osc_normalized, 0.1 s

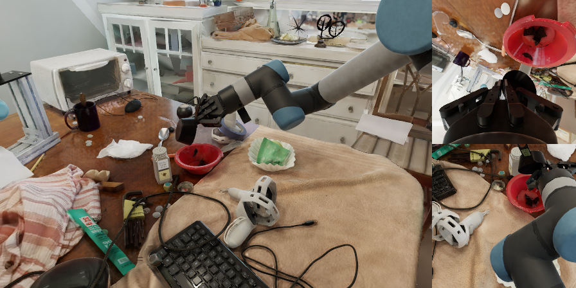R 837 -68 148, 68 55 -48, -73 59 -35, 5. Camera 381 527 518, 45 -73 -52, -85 -52 -1

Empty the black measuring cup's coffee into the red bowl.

[-0.005, -0.004, -0.005, 0.014, -0.006, 0.001, 1.00]
